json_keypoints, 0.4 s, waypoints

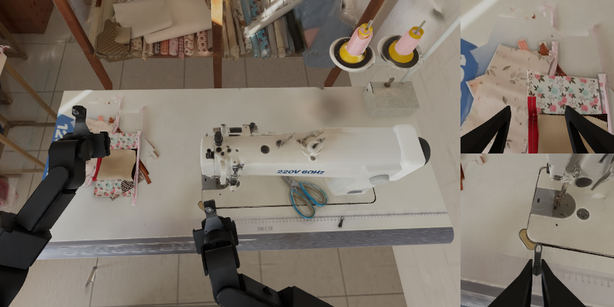R 569 -176 60, 68 14 -72, 21 -98 1, 9. L 799 163 59, 58 2 -82, 4 -100 0, 61. Base. Camera 425 -199 827, 40 -3 -92, -2 -100 3
{"right": {"points": [487.8, -192.2, 146.6, 565.8, -161.4, 59.5, 571.9, -190.2, 59.7]}, "left": {"points": [729.5, 160.9, 157.4, 800.1, 123.2, 59.4, 797.1, 203.7, 59.4]}, "base": [0.0, 0.0, 0.000]}

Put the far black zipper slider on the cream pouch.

{"right": {"points": [502.3, -140.6, 148.6, 578.9, -103.9, 63.3, 585.1, -122.9, 63.0]}, "left": {"points": [678.1, 183.5, 170.5, 740.1, 124.0, 77.1, 758.3, 204.1, 74.4]}}
